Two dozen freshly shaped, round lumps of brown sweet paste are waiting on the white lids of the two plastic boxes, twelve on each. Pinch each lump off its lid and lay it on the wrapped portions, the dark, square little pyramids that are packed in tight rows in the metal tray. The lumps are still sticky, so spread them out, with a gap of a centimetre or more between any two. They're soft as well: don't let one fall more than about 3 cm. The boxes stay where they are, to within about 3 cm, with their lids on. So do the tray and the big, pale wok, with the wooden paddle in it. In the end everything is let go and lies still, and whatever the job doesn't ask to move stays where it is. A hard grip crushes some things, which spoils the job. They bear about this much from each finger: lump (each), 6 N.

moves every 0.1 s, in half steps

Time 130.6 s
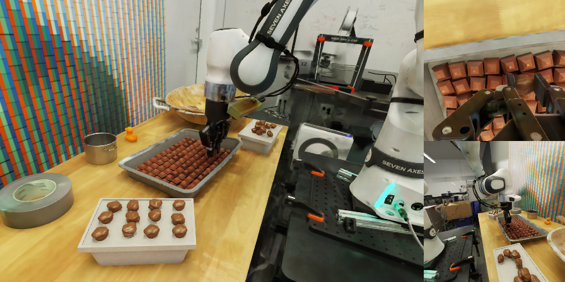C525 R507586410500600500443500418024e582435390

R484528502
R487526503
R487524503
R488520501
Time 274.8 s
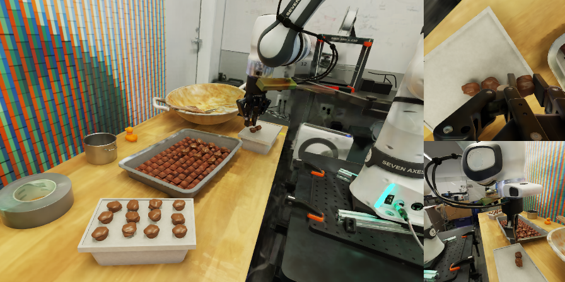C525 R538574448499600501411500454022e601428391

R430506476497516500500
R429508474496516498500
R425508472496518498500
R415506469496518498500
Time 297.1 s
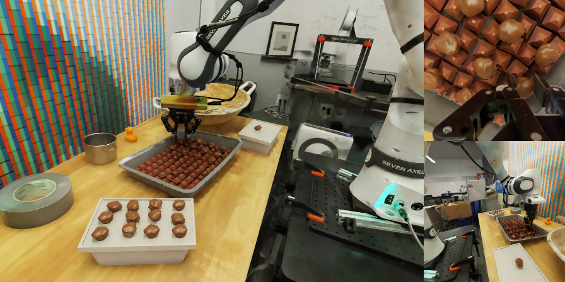C525 R479590436500600500400500492024e563451399

R503500500500500500514
R503500500500500500512
R503500500
hold
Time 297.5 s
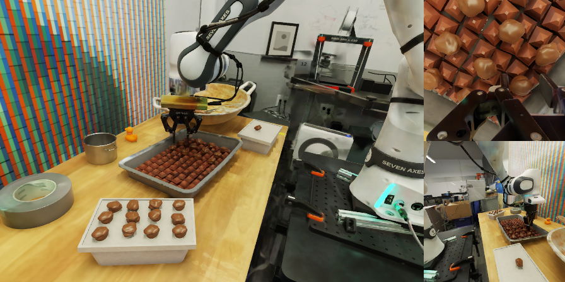C525 R479590436500600500400500492037e563451399

R500500500
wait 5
R500468500500494500500
R500436500500488500500
R530408512500482500500
R560392522500478500500
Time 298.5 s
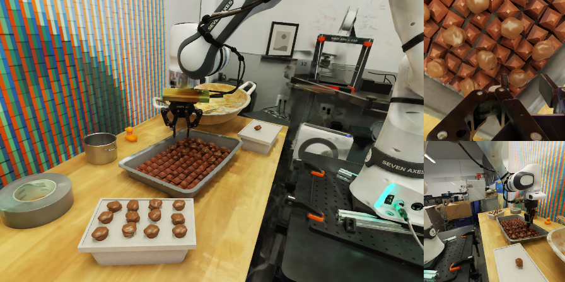C525 R479585436500600500401500487037e565449398

R587418531500480500506
R603448532500482500506
R608476528500484500505
R579494517500488500500
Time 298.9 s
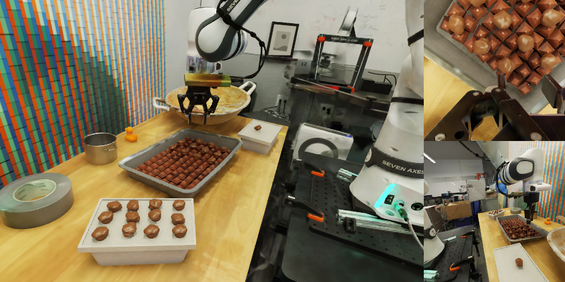C525 R494574442502600499403501477043e577439397

R570498519501488502500
R566498523502486506500
R573496529502484506500
R555496525503488508500
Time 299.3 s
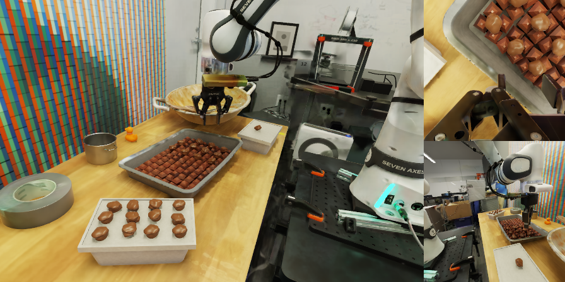C525 R506575445503600498404502471043e583436397

R559492527503490508500
R563490529503488508500
R571490533503486508500
R555490528503490508500
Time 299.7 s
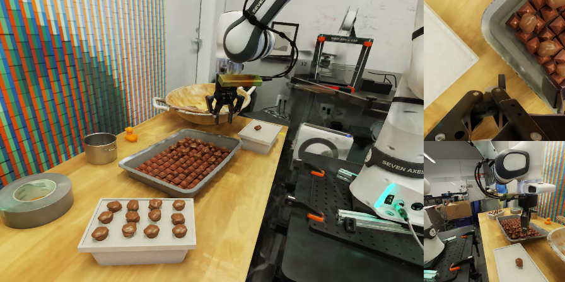C525 R515574448503600498406502465043e587434397

R557490531503490508500
R560490532503490508500
R570490534503488508500
R550490529503492508500
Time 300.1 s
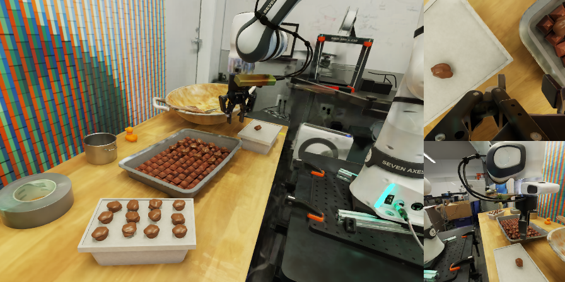C525 R528574453503600498409502459043e593431396

R555490531503490508500
R556490533503488508500
R563492535503488508500
R550492532505492509500
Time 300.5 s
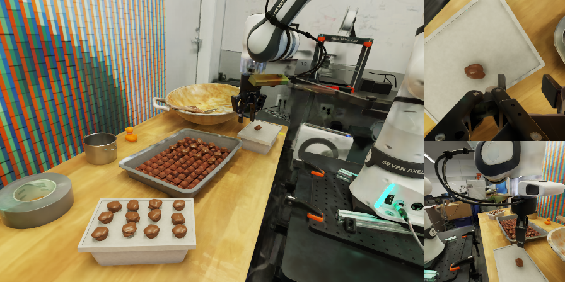C525 R539574456504600497411502454043e597430395

R542498531505492509500
R532500528506494508500
R527504525506494508500
R522504526505496506500
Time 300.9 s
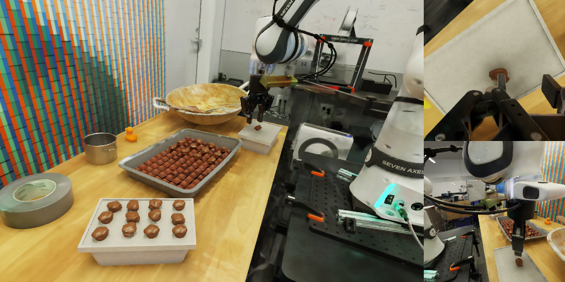C525 R546575459503600498413502450043e600429395

R517502525505496506500
R511500524505496506500
R507498525506498508500
R506498524506498508500
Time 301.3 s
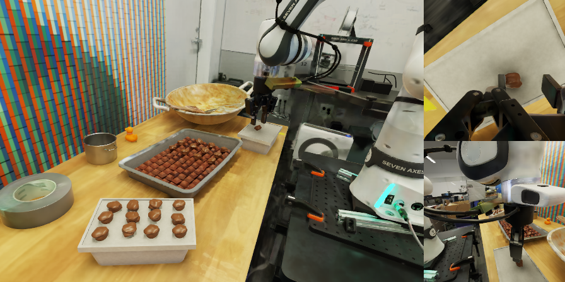C525 R550576460503600498415502448043e601429396

R506498524506498508500
R506498524505498506500
R499496521505500506500
R493494521505500506500
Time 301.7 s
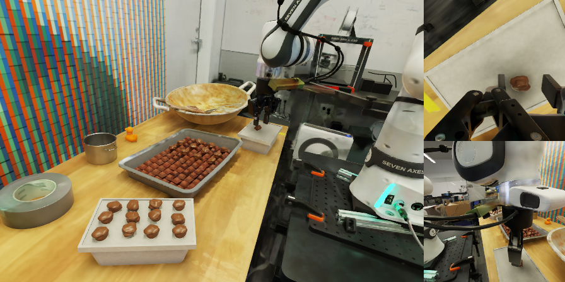C525 R552577460503600498415502447043e601429396

R489492519506502508500
R486492518506502508500
R486492518505502506500
R488492517505502506500
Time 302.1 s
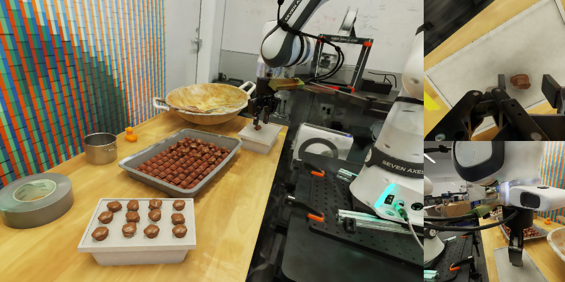C525 R552576461502600498415501447043e601429396

R489494516505502506500
R494496512
R498498507
hold
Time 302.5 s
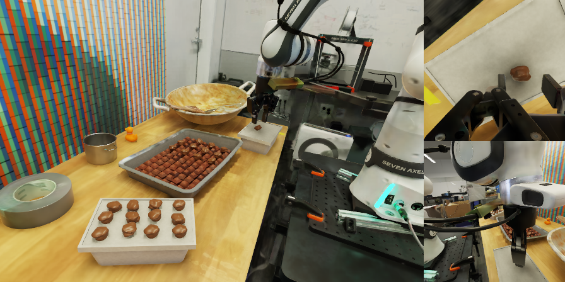C525 R551576463500600500415500447043e601429396

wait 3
R493516501
R487532503501500502500
R487544503
R488556501
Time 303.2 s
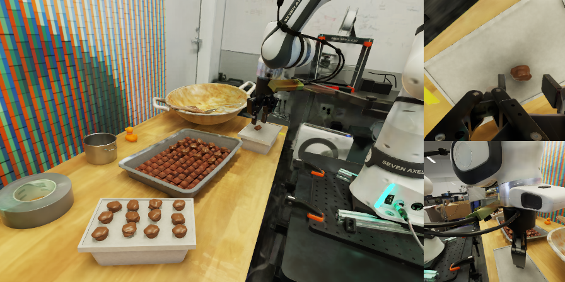C525 R551577463498600501415499448043e600429397

R496550498
R501538494496498495500
R499526496496498495481
R496516498498500497481
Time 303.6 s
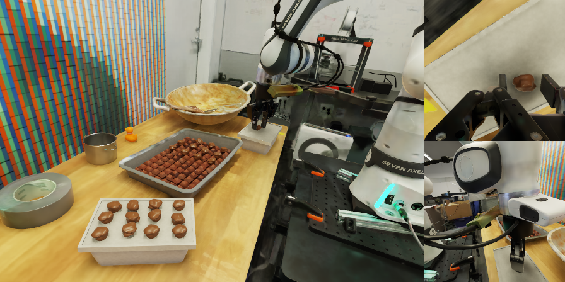C525 R551581463499600501415500447036e598431399

R493512501499500498483
R493512501499500498492
R493512501
R493512501
R493512501
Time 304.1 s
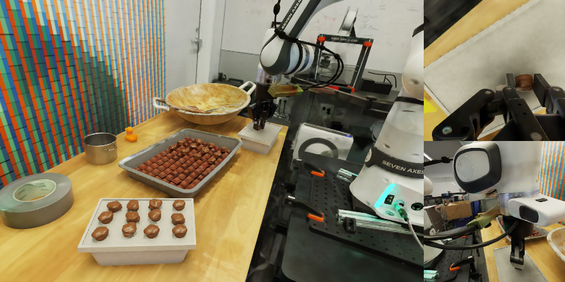C525 R551582462499600501415500447024e598431399

R494510502
R494508502
R494508502
R494504502
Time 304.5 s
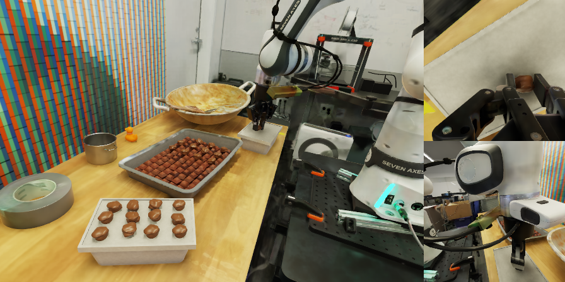C525 R551583463500600500415500447024e597431400

R497490502
R497476500
R499456498
R500438497
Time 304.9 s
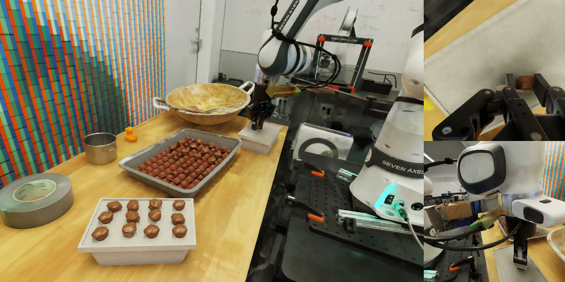C525 R550582464499600501415500447024e597431400

R505440494
R510448490
R514460489
R516470488
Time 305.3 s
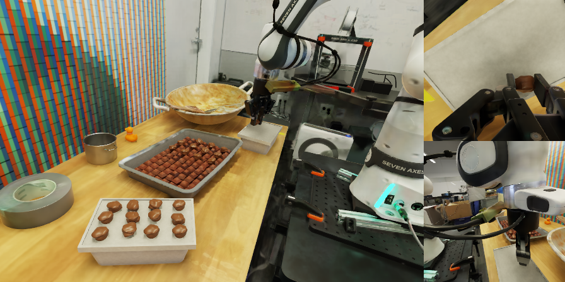C525 R549578464499600501415499447024e599430398

R517476487
R517476487
R515478491
R514480492
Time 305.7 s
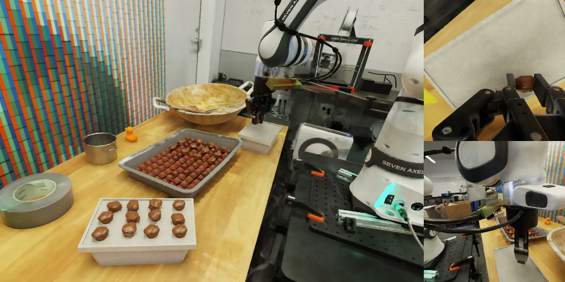C525 R549576463500600500415500447024e600429397

R511488494
R508496497
R504502499
R500506500
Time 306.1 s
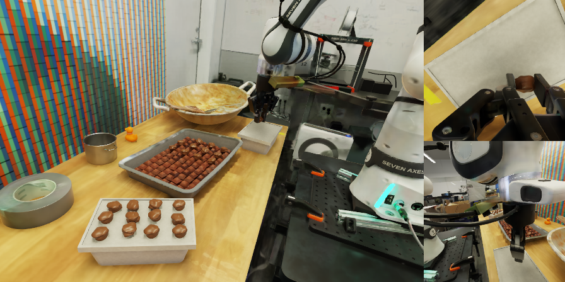C525 R551574462500600500415500448024e602428395

R497506502
R495504504
R495504504
R496504505
R496504505
R496504505
R496504505
R496504505
R496504505
R496504505
R496504505
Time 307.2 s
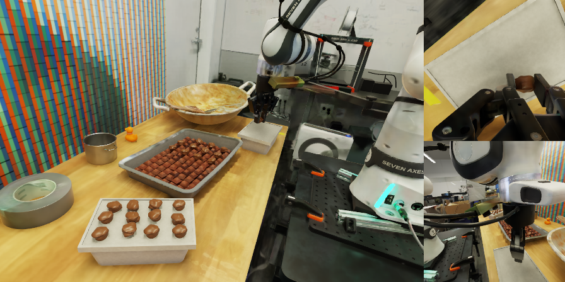C525 R551575462500600500415500447024e602429395

R496502505
R498502504
hold
hold
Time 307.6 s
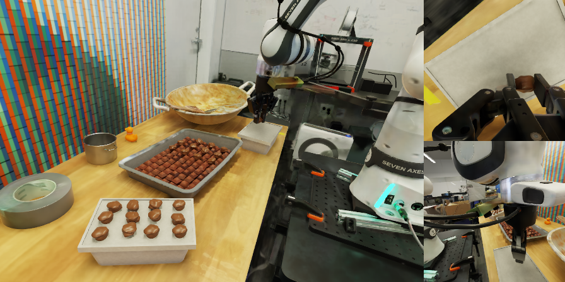C525 R551575463500600500415500447024e601429396

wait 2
R471500492500494500500
R442500484500490500500
R438502485500490500500
R422504482497490500500
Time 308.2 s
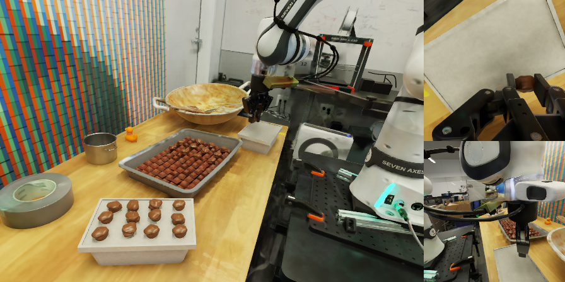C525 R544575461500600501417500444024e599429396

R417506481497490500500
R409506477496490498500
R427506481496494498500
R426504479495494496500
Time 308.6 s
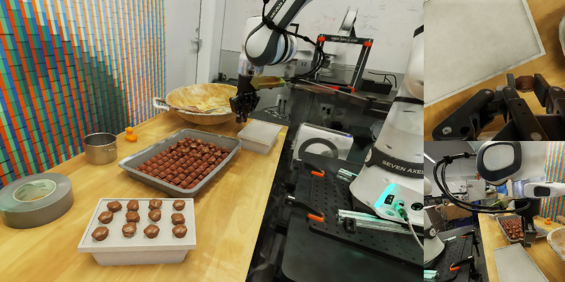C525 R532575459498600502420500440024e594431397

R424504478495492496500
R415502475495492496500
R432502477496494495500
R429504477495494494500
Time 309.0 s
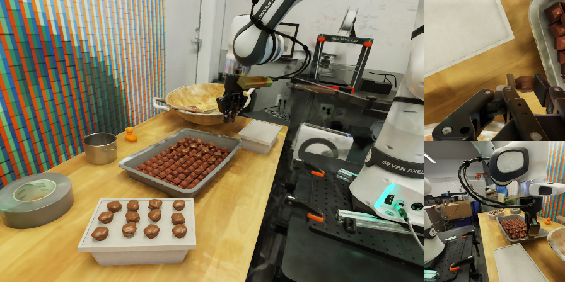C525 R520575457498600502422499437024e589433399

R427504478495492494500
R417504478495490494500
R432504482495492494500
R428506480495492494500
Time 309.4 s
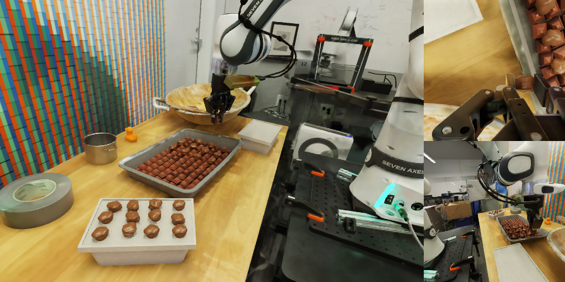C525 R510575454498600501425499434024e585436400

R426506479496492495500
R416504477496490495500
R434504480498492494500
R431512480497492492500
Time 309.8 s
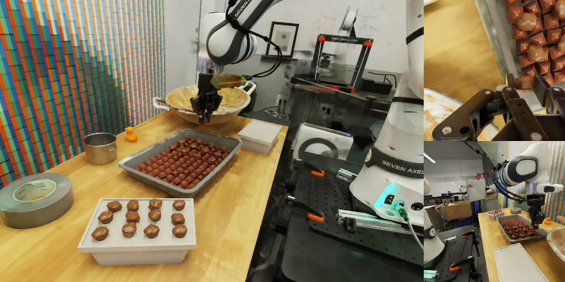C525 R497576451497600502428499430024e579440401

R428522480497492492500
R423528479495492494500
R438526482495492494500
R454538490496496495500
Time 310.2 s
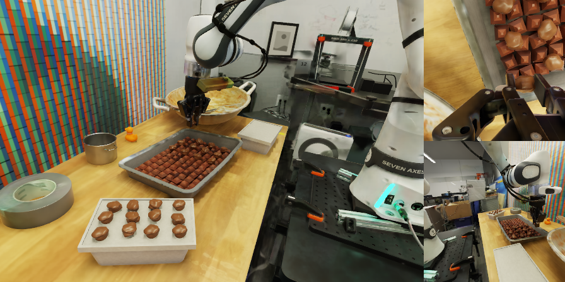C525 R487579449497600501431499427024e573444402

R472546496
R480548500
R483546501499500498500
R484532499
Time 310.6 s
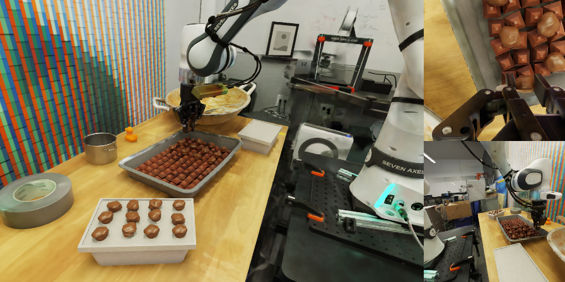C525 R484586449499600500432499427024e568449404

R489526499
R492522496
R495520496
R495520496
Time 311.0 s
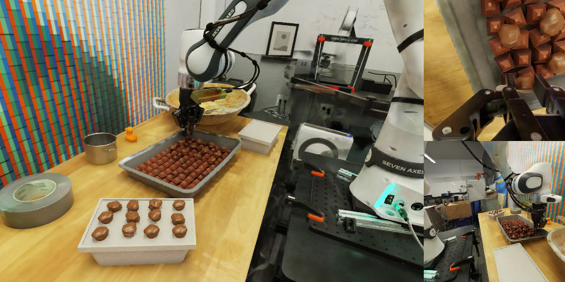C525 R484589449498600501432499427024e567451405

R495516496
R501510494499500498500
R507506489499500496500
R507502489
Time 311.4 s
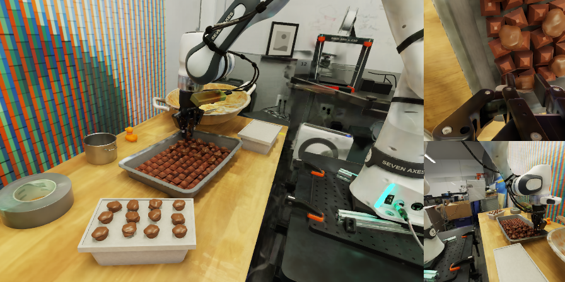C525 R484590449499600501432500427024e566452406

R507500489
R508500491
R508500494
R508500494
R508500494
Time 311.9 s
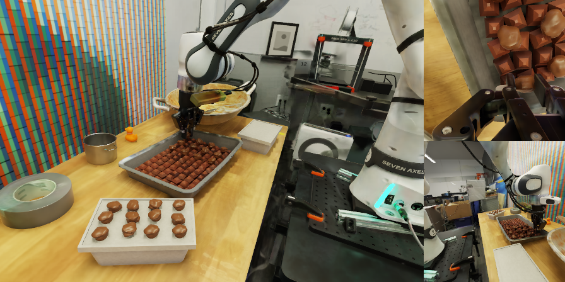C525 R483590449499600501432500427024e566452406

R508500494
R508500494
R507500492
R505500494
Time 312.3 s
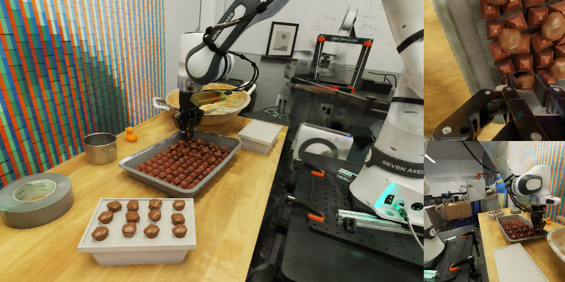C525 R484591449500600501432500427024e566452406

R504498495
R502498496
hold
hold
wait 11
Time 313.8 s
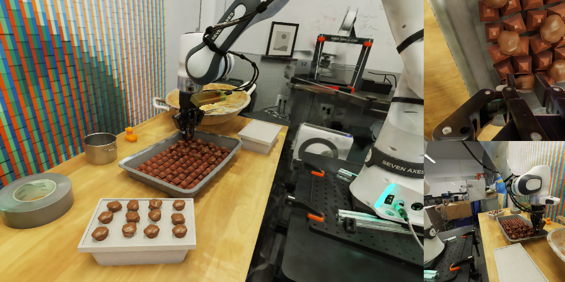C525 R484591448500600500431500427024e566452406

R500498500500500500511
R500498500500500500511
R500500500500500500508
hold
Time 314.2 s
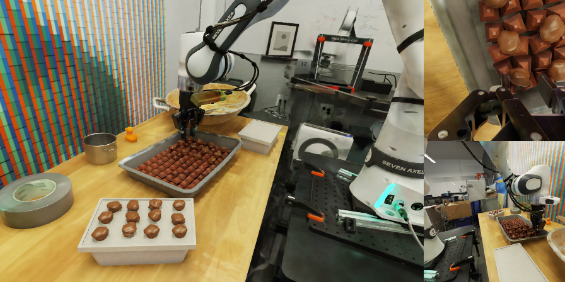C525 R484590448500600500432500427035e566452405

hold
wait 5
R500466500500504500500
R500432500500506500500
R502398470500510500500
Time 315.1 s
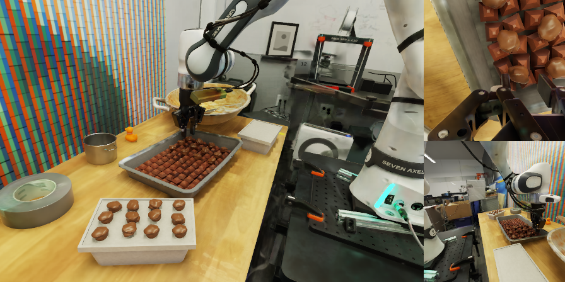C525 R484587448500600500430501428034e568449404

R505376441498512501500
R508396413498510501506
R512424395500510500506
R515454389500508500505
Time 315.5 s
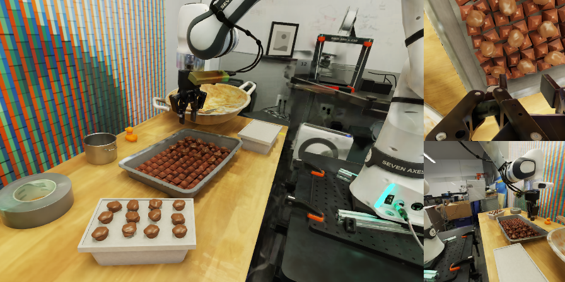C525 R484572438500600500427500432040e575441398

R514478413499506498500
R513482419499506498500
R511480423500508500500
R508474415500508500500
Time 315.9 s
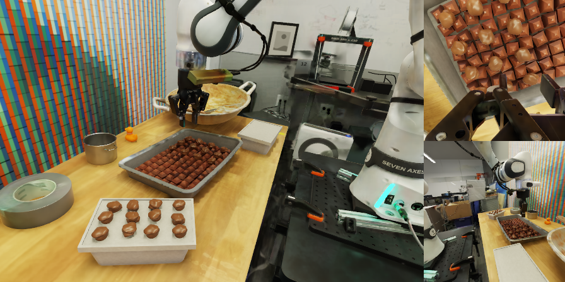C525 R486569425501600500425501434040e578437392

R505474428501506502500
R505472425501506502500
R507470421501508502500
R507468414500508500500
